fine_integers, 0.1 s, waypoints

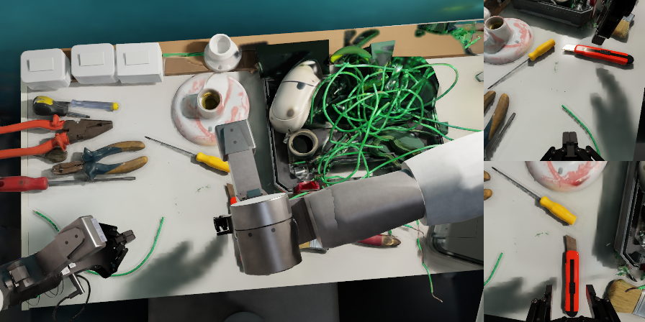R 236 0 75, 16 13 -98, 18 -98 -10, 43. L 211 179 56, 34 -66 -67, -89 -46 0, 0. Camera 152 -1 970, 19 0 -98, -2 -100 0
23602,4,7524,-30042,-2586,-2579,4317,21137,17903,5577,21736,-13118,9639,0

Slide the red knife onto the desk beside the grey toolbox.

done
